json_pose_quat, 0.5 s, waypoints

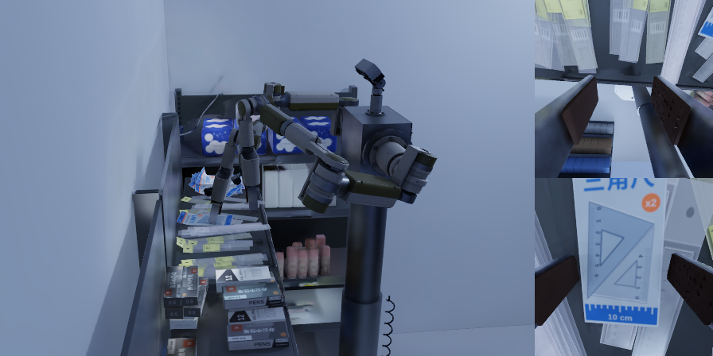R 566 38 22, 24 -1 -97, -19 -98 -4, 83. L 450 243 153, -7 -3 -100, 8 -100 2, 50. Camera 566 1774 793, -10 -93 -34, -99 11 0
{"right": {"position": [0.566, 0.038, 0.022], "rotation": [0.007, -0.988, 0.095, -0.122], "gripper": 0.083}, "left": {"position": [0.450, 0.243, 0.153], "rotation": [0.012, 0.999, 0.040, -0.034], "gripper": 0.050}}

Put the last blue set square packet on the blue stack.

{"right": {"position": [0.566, 0.041, 0.023], "rotation": [0.008, -0.988, 0.095, -0.122], "gripper": 0.084}, "left": {"position": [0.450, 0.240, 0.151], "rotation": [0.011, 0.999, 0.039, -0.033], "gripper": 0.049}}
